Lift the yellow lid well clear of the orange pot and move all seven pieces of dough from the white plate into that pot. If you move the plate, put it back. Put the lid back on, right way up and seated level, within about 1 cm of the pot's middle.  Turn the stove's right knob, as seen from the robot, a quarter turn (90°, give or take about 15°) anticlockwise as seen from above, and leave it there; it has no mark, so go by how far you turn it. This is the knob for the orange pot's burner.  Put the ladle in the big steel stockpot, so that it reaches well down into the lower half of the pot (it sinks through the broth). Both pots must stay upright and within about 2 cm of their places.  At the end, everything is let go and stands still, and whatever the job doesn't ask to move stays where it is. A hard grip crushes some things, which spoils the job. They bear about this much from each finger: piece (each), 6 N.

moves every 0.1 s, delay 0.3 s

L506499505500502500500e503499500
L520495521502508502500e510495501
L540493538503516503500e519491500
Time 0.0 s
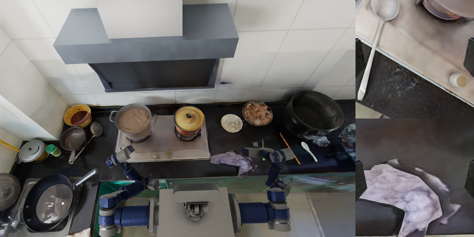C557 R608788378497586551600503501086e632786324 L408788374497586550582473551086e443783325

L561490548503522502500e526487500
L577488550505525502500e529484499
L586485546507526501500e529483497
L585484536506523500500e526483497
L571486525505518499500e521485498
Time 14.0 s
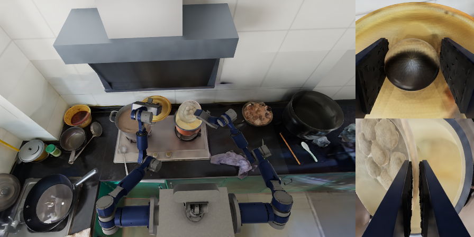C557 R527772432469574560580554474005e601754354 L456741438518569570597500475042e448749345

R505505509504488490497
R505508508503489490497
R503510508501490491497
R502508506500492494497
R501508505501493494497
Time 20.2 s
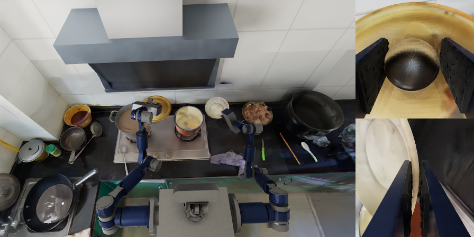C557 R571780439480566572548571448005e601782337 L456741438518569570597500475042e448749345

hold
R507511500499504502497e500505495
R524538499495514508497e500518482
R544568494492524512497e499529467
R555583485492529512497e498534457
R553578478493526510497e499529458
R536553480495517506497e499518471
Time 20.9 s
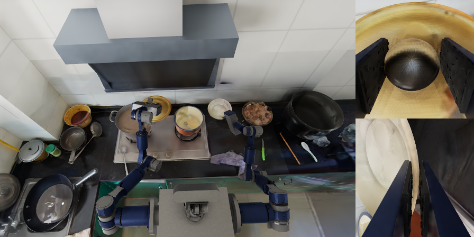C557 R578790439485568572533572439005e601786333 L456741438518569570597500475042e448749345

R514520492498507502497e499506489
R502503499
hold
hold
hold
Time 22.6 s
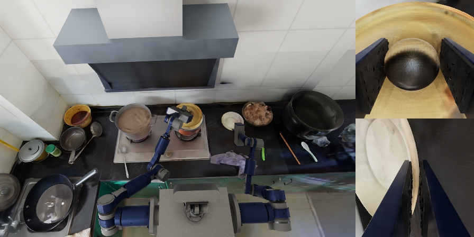C557 R597818432500574568501568426005e601796317 L511773444539569561584500446042e461755336

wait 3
R501504500 L501503499
R502508501 L502507497
R502512501 L501508497
R503513501 L501508499
R502508500 L500505500
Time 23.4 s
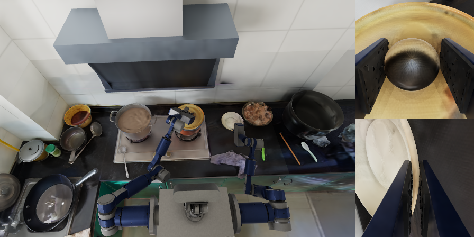C557 R597819432500574568501568426005e601797317 L514775443540569561584500445042e462756335

R501507500 L500504499
R502510501 L500505500
R502510500 L500506500
R501507500 L500506500
R500506500 L500506500
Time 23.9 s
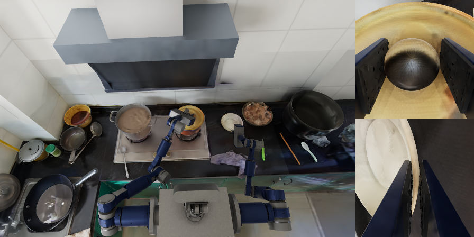C557 R598825432500574568501568426005e601798315 L514778442540568561584500445042e462758334

R500505500 L499506500
R501503500500500500518 L499504500500500500516
R500501500500500500518 L500501500500500500516
R500500500500500500506 L500500500500500500510
hold
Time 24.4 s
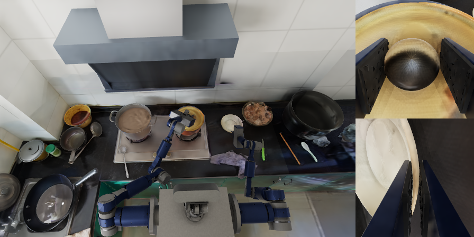C557 R598828432500574568501568426010e602798314 L514781442540568561584500445044e462760333

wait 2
R500496496 L498497497
R500492491 L497495494
R500492492 L497496495
R500492493500500500511 L497496495500500500509
R500492492500500500511 L497495494500500500509
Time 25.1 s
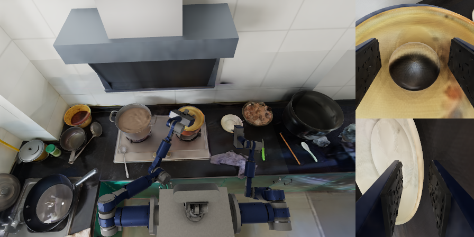C557 R598826432500573568502568427021e602798313 L514779442540568562584500446058e462760333

R500493492 L497495495
R500493493 L497496496
R500494494 L497497496
R500495495 L498497496
R500495495 L498497496
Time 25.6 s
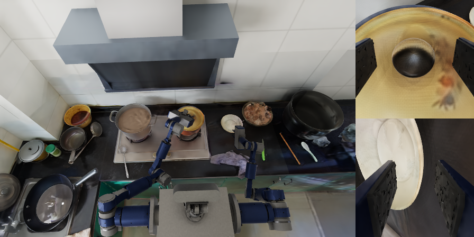C557 R598821428500573569502569427032e602799312 L512776439540567562584500446066e463761332

R500495496 L498497497
R500496496 L498498497
R500496496 L498498498
R500497497 L499498498
R500497497 L499499498
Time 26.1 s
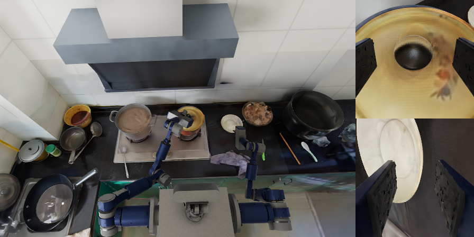C557 R598818425500573569502569427032e602799311 L511774437540567562584500446066e463762331

R501497497500500500508 L499499498
R500498498500500500508 L499499498
R500498498 L499499498
R500498498 L499499499
R500498498 L499499499
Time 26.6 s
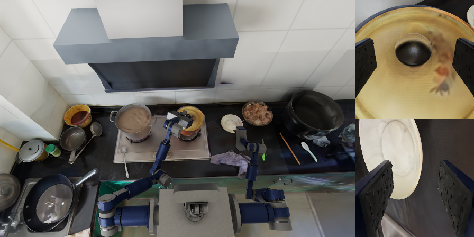C557 R598816424500573569502569427039e603800311 L510773436540568562584500446066e463762331

R500498499 L499499499
R500499499 L499499499
R500499498 L500499499
R500498498 L500499498
R500498498
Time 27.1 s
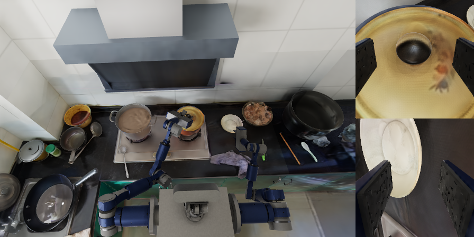C557 R598816423500573569502569427040e603800311 L510772436540567562584500446066e463762331

R500498499 L499499499
R500498499
R500499498 L499499499
R500499498
hold
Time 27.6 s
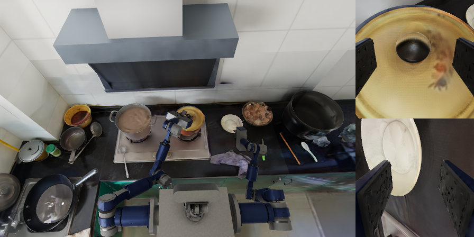C557 R598815422500573568502568427040e603800311 L510772435540568562584500446066e464762330

hold
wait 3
L497503495499501502500e500500500
L488509484495503506500e498501501
L478516472491505510500e495502503
L472518465490507513500e494503503
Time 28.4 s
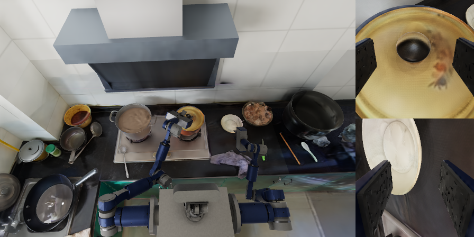C557 R598814421500573569502569427040e603800310 L509772435540568561584500445066e464762331

L471518461489508513500e494504502
L474514465491507510500e495503502
L484508477494504506500e497503501
L494503492498501502500e499500501
hold
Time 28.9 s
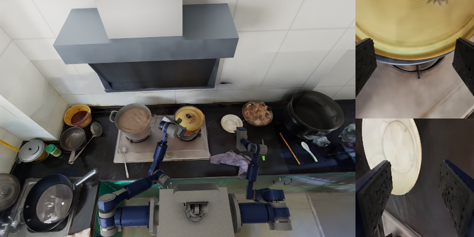C557 R598814421500573569502569427040e603800310 L497780417531584544576506435066e462763331

hold
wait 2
L489526486493503507500e497506499
L462578450478510522500e489520493
L439604420467515530500e483531488
L447576430472513523500e486526488
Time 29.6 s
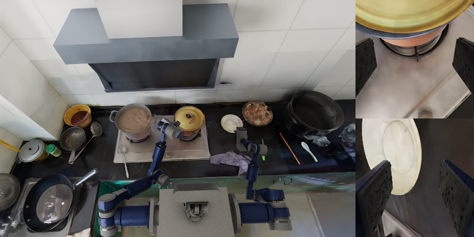C557 R598814421500573569502569427040e603800310 L493784412528588538573507432066e460765331

L476531468487505509500e494512494
L496504495
hold
hold
hold
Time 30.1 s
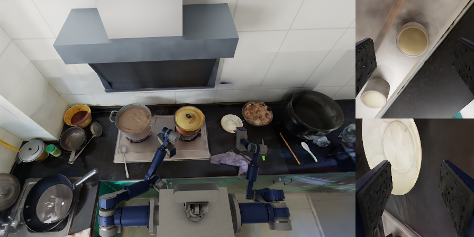C557 R598814421500573569502569427040e603800310 L474817384500600498559498419066e455775327

hold
L501506501501500500491
L501512502501500500491
L501511501
L500511500499500501491
L500513501499500500492
L500512501
L500512500500500500495
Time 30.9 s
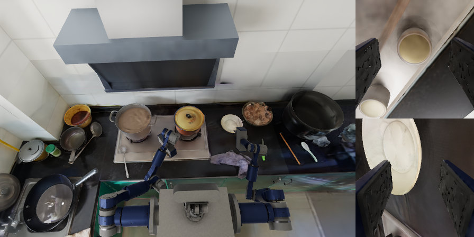C557 R598814421500573569502569427040e603800310 L475820385500600499559499419055e455776326

L500512500
L500507500
L500502500500500500460
L500501500500500500460
L500500500500500500465
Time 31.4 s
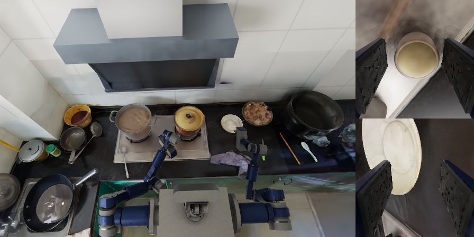C557 R598814421500573569502569427040e603800310 L475826386500600498559499419046e454778325

L500500500501500500465
L500500500501500500465
L500500500500492500490
L500500500500484500490
L500500500500474500490
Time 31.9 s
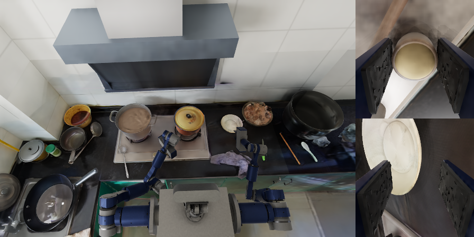C557 R598814421500573569502569427040e603800310 L475827385500600499559499419036e454778325

L500500500500465500490
L501500500500460500490
L501500500500455500490
L501500500500454500490
L501499500500454500490
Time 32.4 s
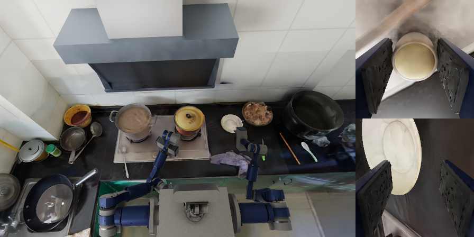C557 R598814421500573569502569427040e603800310 L475827386500600498589499455036e459776323

L501499500501459500490
L501499500501464500490
L500500500500472500490
L500500500500480500490
L500500500500490500490
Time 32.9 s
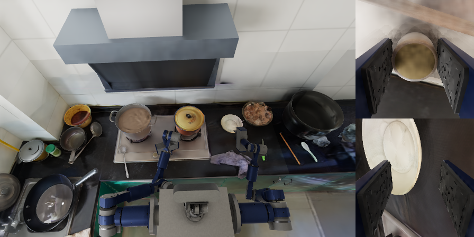C557 R598814421500573569502569427040e603800310 L474827386500600499592500538036e467772320

hold
L500500501501500500514
L500500500501500500512
L500500500500500500507
hold
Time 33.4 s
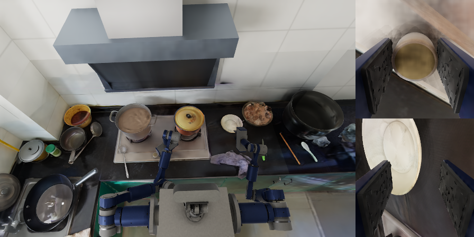C557 R598814421500573569502569427040e603800310 L474827386500600499580500560038e469770319

hold
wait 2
L500495500
L500490500
L500488500
L500486500
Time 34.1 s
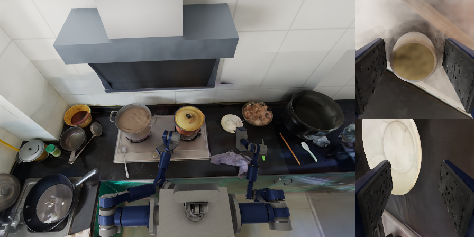C557 R598814421500573569502569427040e603800310 L474827386500600499580500560048e469770319

L500486501
L500486501
L500491500
L500493500e497501503
L500490500e496500504
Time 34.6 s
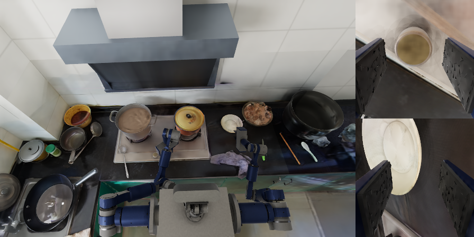C557 R598814421500573569502569427040e603800310 L474820386501600499580500559048e470768320

L500494500
hold
hold
hold
L495500501e499502500
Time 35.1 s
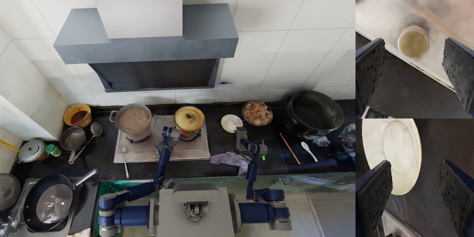C557 R598814421500573569502569427040e603800310 L474816386500600499581500559048e469767321

L481500502502499500500e495507499
L464500503504498501500e491514497
L449501501505497501500e486518497
L437501497506497502500e483521495
L430500491506497504500e481523494
L428498485506496504500e479523493
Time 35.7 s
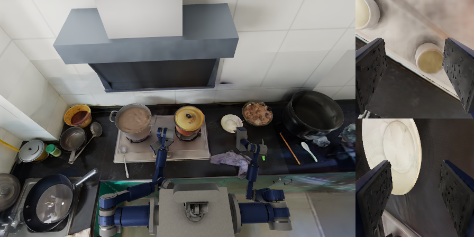C557 R598814421500573569502569427040e603800310 L464816387501600504580497560048e466771321

L430497479506496505500e479522492
L436495476506497506500e480520491
L446495476505498505500e482517492
L461495480504498504500e487512494
L477497488502499503500e492507496
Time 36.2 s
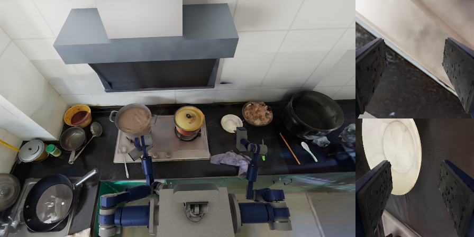C557 R598814421500573569502569427040e603800310 L427814379492598516576496564048e457782317

L492500495e497502499
L499500499
hold
hold
hold
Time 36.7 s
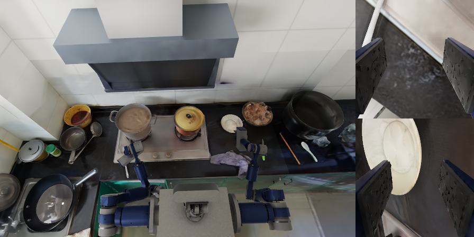C557 R598814421500573569502569427040e603800310 L412813371486597519575497566048e451788313

L495504498501502500500e495506495
L483513492504507502500e481519482
L472520484506513505500e465533465
L470521478507518506500e454536452
L475516474506522506500e451531446
L485509475505521506500e457521451
L493504482503514504500e472511466
